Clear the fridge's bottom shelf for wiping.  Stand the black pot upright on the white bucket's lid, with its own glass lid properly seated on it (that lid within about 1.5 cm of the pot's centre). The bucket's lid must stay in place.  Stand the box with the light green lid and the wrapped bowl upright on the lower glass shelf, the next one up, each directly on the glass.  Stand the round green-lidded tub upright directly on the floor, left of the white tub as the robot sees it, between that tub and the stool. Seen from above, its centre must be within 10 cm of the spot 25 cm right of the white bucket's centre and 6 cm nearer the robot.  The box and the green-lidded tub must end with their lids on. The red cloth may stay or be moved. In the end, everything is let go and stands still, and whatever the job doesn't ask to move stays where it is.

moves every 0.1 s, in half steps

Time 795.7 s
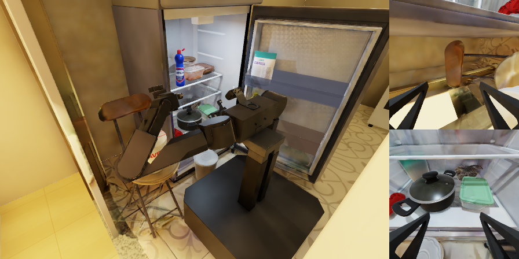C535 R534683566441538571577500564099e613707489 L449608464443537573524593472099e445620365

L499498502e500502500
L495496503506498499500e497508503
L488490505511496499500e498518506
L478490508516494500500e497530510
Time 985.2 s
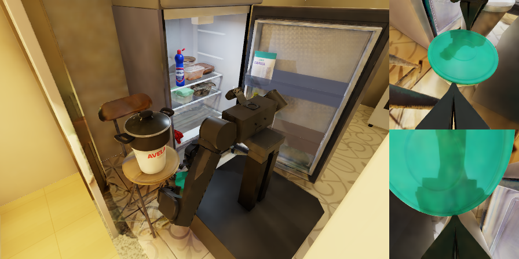C535 R494764494503599484436514575000e562689517 L471761457524565572596494473000e478683366

R471494435499494507500 L530494533514500493500
R472496433498492506500 L527496533512500492500
R483500445500492503500 L524502525508500494500
R499508473 L511506506
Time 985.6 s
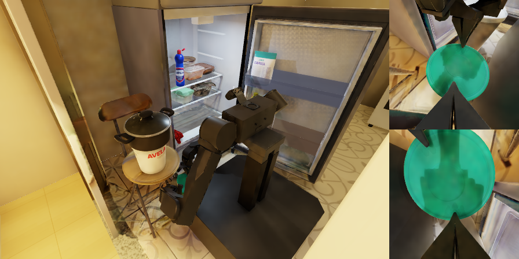C535 R489762486500599483433512574000e559689514 L474760461527559576596492473000e480685368

R504508480e495498496 L504506498
R507508482 L507502501
R504504485 L506502502
R503502487 L507502501
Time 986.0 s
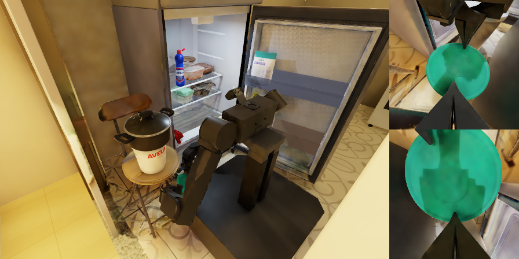C535 R490763485500599483433513573000e559689514 L474761461527559576596491473000e480685368

R502502488 L507502501
R500500490 L506502502
R498500493 L507502501
R499500494 L504502501
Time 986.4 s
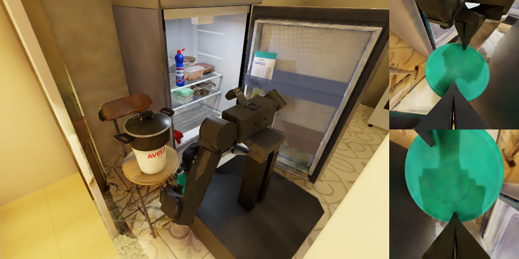C535 R490764485501599484433512573000e559689514 L475761461527559576596491473000e480685368

hold
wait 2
R510482519496500499535
R521464541490498500535
R521452562490498502527
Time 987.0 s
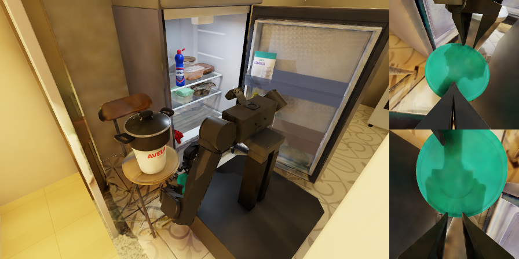C535 R493760486503598479431518570030e562689517 L475761462527559576596491473000e480685369

R519444565487500510507 L505492512496500505500
R503426552482498522500 L511486525492500509500
R495436537486498520500 L516474531501502506500
R496436536491496521500 L515476528497504510500
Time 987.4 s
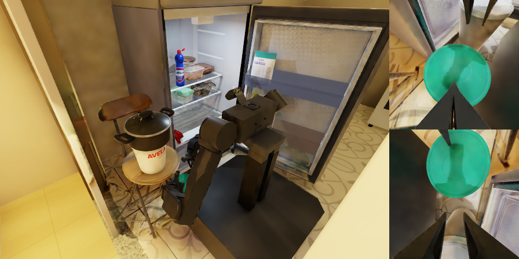C535 R497751493496595468428519566033e571688525 L476761464524565572596495473000e481686369

R496428533490496525500 L506490515483504520500
R496434536494498523500 L507484519489504517500
R498440537498498522500 L513482521493504512500
R494440526499496523500 L508490515489504514500
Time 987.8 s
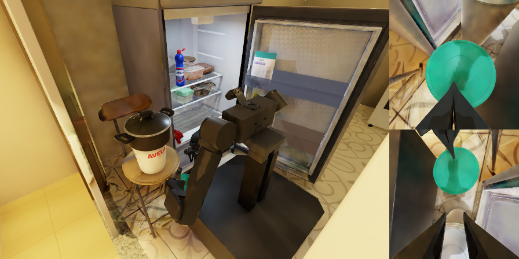C535 R497741497484592463424512563033e578686530 L475761466516576563596503472000e482687370

R494442526501498521500 L507488516491504514500
R497452526502498517500 L509486518495504509500
R495464522501498511500 L510488516498504506500
R494476516501500508500 L505490519490504515500
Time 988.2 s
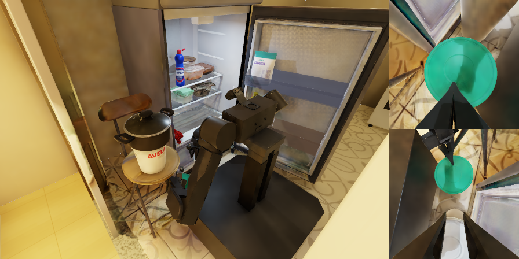C535 R497734499478590463421506561033e582686533 L476762466511582556595508471000e483689371

R491484514 L502490525481506526500
R495490512 L509480539484508526500
R497492513 L510476542485508524500
R497492513 L506480531490506515500
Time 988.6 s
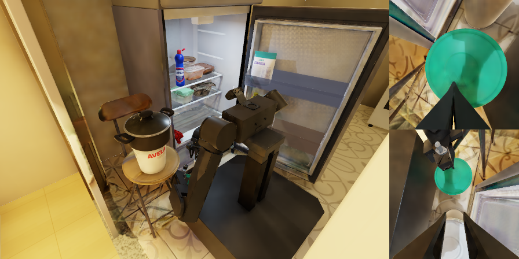C535 R497734499477590462421505561033e582685533 L476762468498591542592518466000e484691375

R497492513 L505484528490506515500
R498494512 L501488524484504523500
R498496509 L507486529492504516500
R496496505 L511482530502504504500
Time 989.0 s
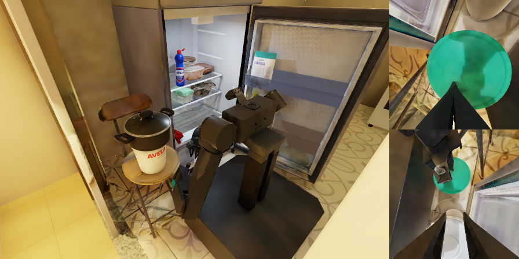C535 R497733501476590463422505562033e582685533 L477761471488594532589524462000e485694381

L500486513
L494488508
L495490506
L494488508
L495490506
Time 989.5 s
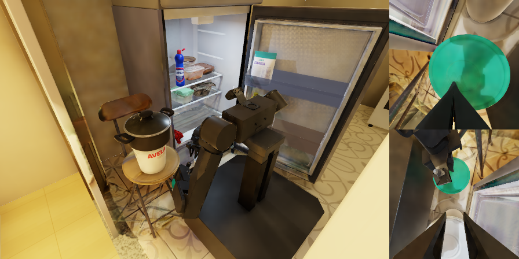C535 R497733501475590463422504562033e582685533 L477760472488594533589525461000e485695381

L497494503
hold
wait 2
L501506498
L501512498
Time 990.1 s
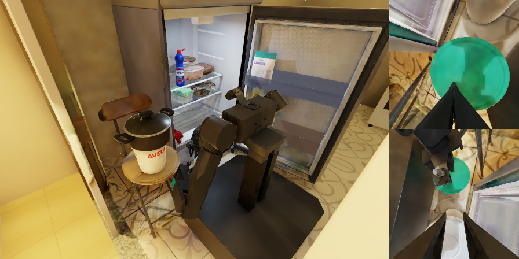C535 R497733501475590463422504562033e582685533 L477760473488593534589525461000e485695382

L500518497
L497524495
L494520492
L497518495
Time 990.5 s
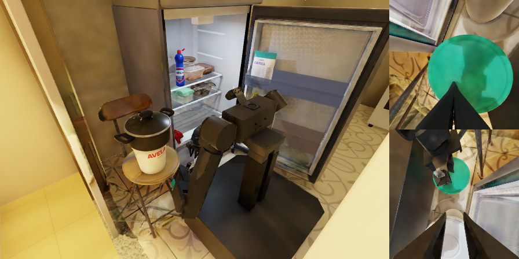C535 R497733501475590463422504562033e582685533 L477762472488593534588526461000e485695382

L497520497
L497518497
L500520497
L500520500
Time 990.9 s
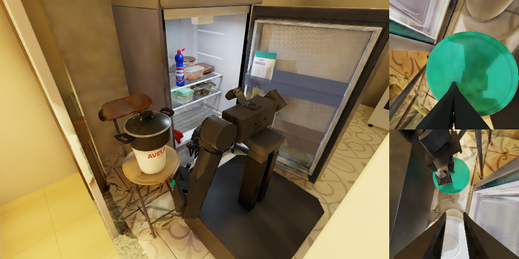C535 R497733501475590463422504562033e582685533 L476764472488593534588526461000e485695382

L502518501
L504522498
L505528497
L500500500500500500500
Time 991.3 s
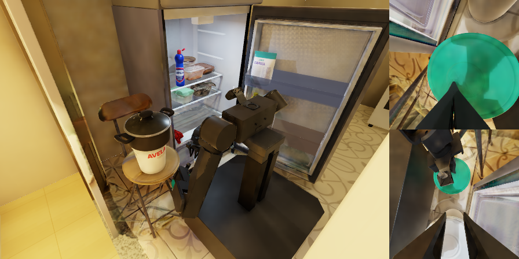C535 R497733501475590463422504562033e582685533 L476764474487592536588528461000e485695383

L500500500
hold
hold
hold
L503512490
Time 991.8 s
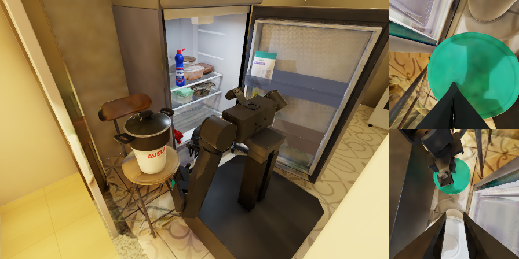C535 R497733501475590463422504562033e582685533 L476764473487593535588528461000e485695383

L507522479494498498500
L513526475493500496500
L520528473492500494500
L536528473486502491500
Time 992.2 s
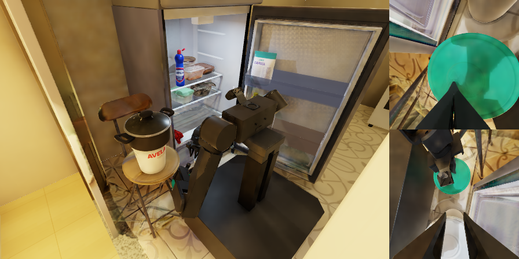C535 R497733501475590463422504562033e582685533 L476764473487593535588527461000e485695383

L544528472483504489500
L548528477485504487500
L549528481485504487500
L552526484485504487500
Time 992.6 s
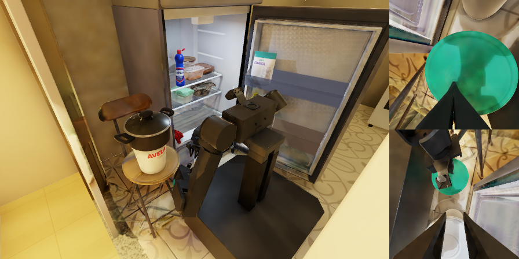C535 R497733501475590463422504562033e582685533 L478764472491595529588521458000e485695384

L551526485487504487500
L544526485491504490500
L541526485489504491500
L544526485488504490500
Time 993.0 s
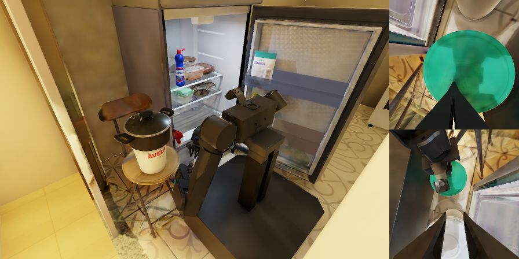C535 R497733501475590463422504562033e582685533 L481764472493596526588518456000e485696385

L550526487487504487500
L547526487486504489500
L539526488489504491500
L533524488494502492500
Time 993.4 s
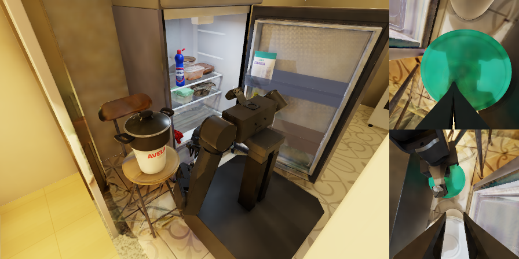C535 R497733501475590463422504562033e582685533 L484764472496598522588514454000e486697387

L530524486495502493500
L530526486495502493500
L528526485494502492500
L528526482492500494500
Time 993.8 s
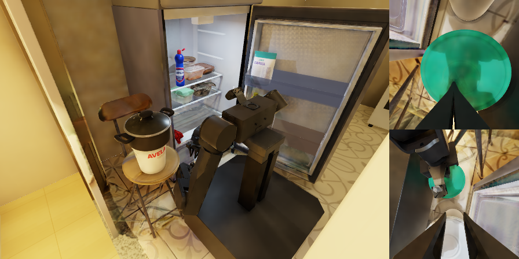C535 R497733501475590463422504562033e582685533 L484764473497597522587514453000e486697387

L527526483492500494500
L527524483494500495500
L527524483495502493500
L527524483494502495500
L516504493497500497500
L503484503500500500500
L515462513
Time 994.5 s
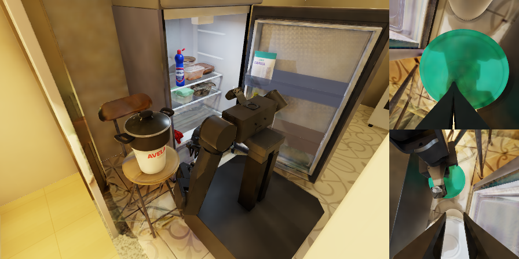C535 R497733501475590463422504562033e582685533 L485763472497598520587513453000e486697387

L523442522
L522458521506500499500
L516482516507500498500
L509500502
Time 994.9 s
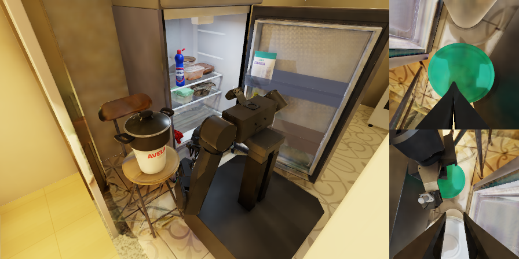C535 R497733501475590463422504562033e582685533 L487756475497597522587514453000e487697388

L504502498
L504502498
L504502498
L507502498
L507502498
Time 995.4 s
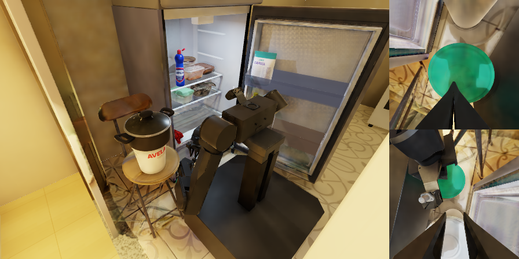C535 R497733501475590463422504562033e582685533 L487756475497597522587514453000e487698388

L507502498
hold
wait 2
L509488505500500500535
L518474510500500500535
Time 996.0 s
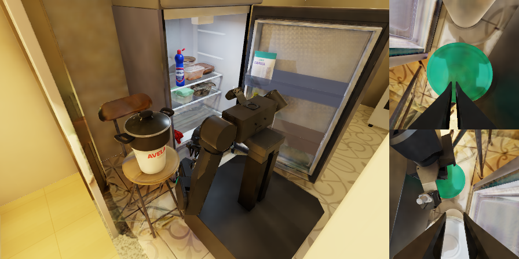C535 R497733501475590463422504562033e582685533 L488755475497598521587513453017e488698388

L526466516501500498528
L527464517503500500508
L517478511
L509490505
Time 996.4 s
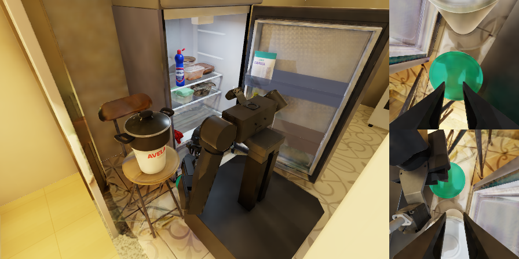C535 R497733501475590463422504562033e582685533 L492750477497597523587514453034e490699389

hold
hold
hold
hold
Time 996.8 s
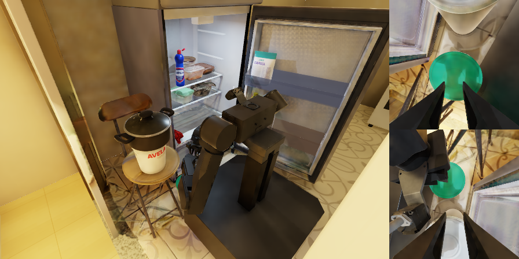C535 R497733501475590463422504562033e582685533 L492750477497597523587514453034e490699389

hold
hold
hold
hold
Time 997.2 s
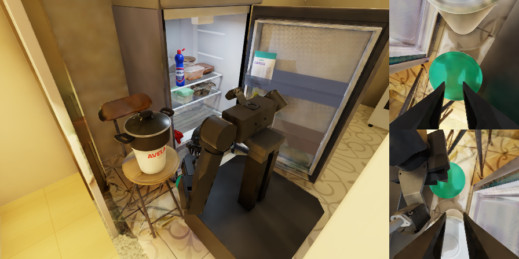C535 R497733501475590463422504562033e582685533 L492750477497597523587514453034e490699389

hold
hold
hold
hold
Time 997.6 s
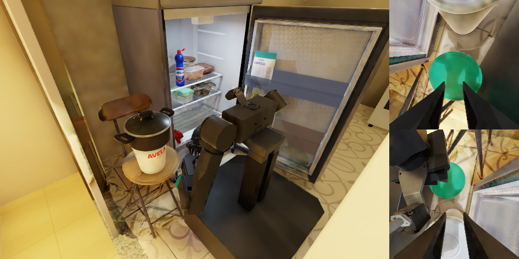C535 R497733501475590463422504562033e582685533 L492750477497597523587514453034e490699389

done
